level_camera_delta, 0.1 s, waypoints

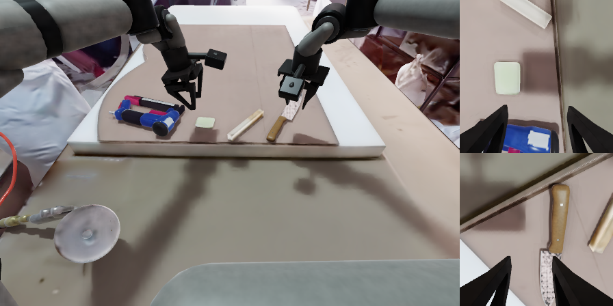R 169 323 494, 3 100 4, -88 0 48, 37. L -91 322 505, 25 97 -4, -15 0 -99, 53. Base. Camera 492, 0 72 70, 100 0 0

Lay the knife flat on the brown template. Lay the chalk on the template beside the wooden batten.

done
